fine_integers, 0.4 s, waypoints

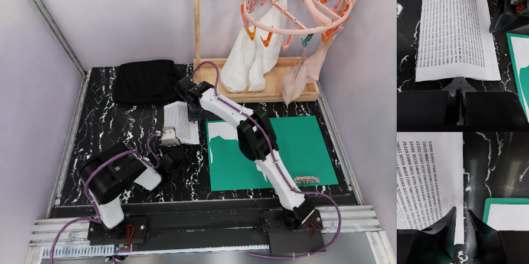R 424 13 33, 36 0 -93, 2 -100 0, 18. L 316 92 27, 93 -10 -36, -2 -97 23, 0. Camera -104 20 899, 48 -1 -88, -4 -100 -1
42416,1339,3280,30879,288,5713,1825,31566,9154,2658,24325,1726,16441,0

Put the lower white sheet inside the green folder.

42592,987,2010,30767,297,5812,1800,31566,9157,2657,24321,1714,16428,0
